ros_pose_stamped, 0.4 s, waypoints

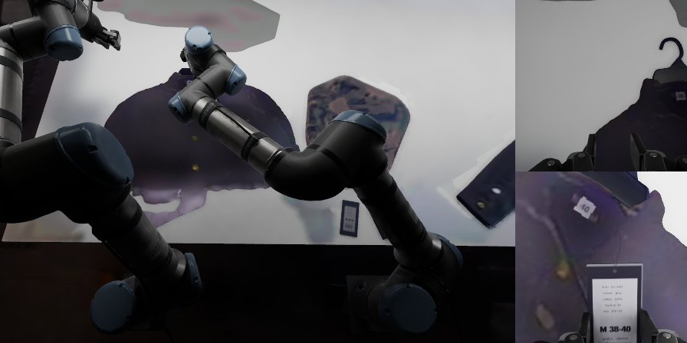R 709 197 76, 16 9 -98, 49 -87 0, 47. L 761 477 253, 33 -7 -94, -19 -98 1, 34. Camera 64 5 978, 35 1 -94, 1 -100 0
right_pose: {position: {x: 0.7094, y: 0.1974, z: 0.0759}, orientation: {x: -0.963, y: -0.253, z: -0.089, w: 0.024}}
right_gripper: {position: 0.0468}
left_pose: {position: {x: 0.7608, y: 0.4766, z: 0.2534}, orientation: {x: 0.981, y: -0.093, z: 0.168, w: 0.019}}
left_gripper: {position: 0.0344}

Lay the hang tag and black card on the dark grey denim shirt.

right_pose: {position: {x: 0.7364, y: 0.2222, z: 0.0306}, orientation: {x: -0.957, y: -0.275, z: -0.092, w: 0.025}}
right_gripper: {position: 0.0367}
left_pose: {position: {x: 0.8244, y: 0.4864, z: 0.2241}, orientation: {x: 0.981, y: -0.112, z: 0.157, w: 0.017}}
left_gripper: {position: 0.0336}
